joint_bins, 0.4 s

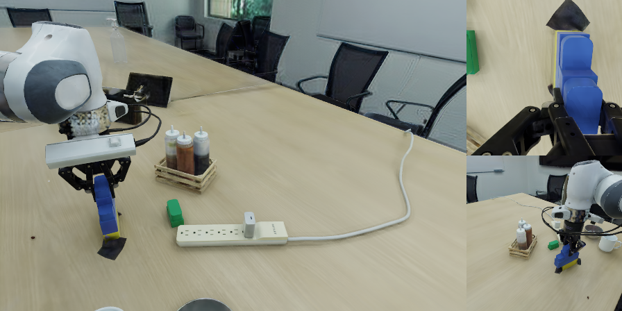R joints 0 25 24 -125 -18 147 -33, 505 245 103, 0 1 -100, -94 35 1, 31. Camera 371 -262 502, 63 57 -53, 70 -71 6

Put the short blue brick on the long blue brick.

127 126 129 127 129 128 127 133
